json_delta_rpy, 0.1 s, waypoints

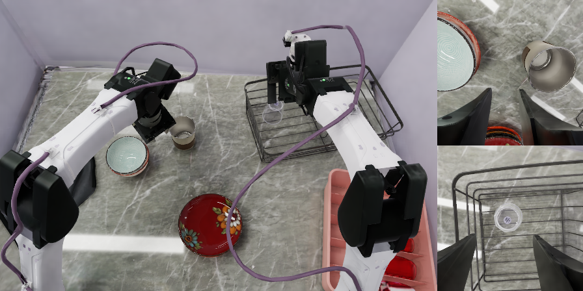R 550 -205 176, 74 14 -66, 19 -98 0, 70. L 431 124 132, 38 20 -90, 64 -76 11, 36. Camera 4 -38 827, 49 0 -87, 3 -100 2

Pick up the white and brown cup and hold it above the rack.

{"right": {"position": {"x": 0.6, "y": -0.8, "z": -1.0}, "rotation": {"roll": 0.2, "pitch": -0.1, "yaw": 0.0}}, "left": {"position": {"x": 28.0, "y": -30.1, "z": -4.7}, "rotation": {"roll": 4.9, "pitch": -2.1, "yaw": -4.6}}}
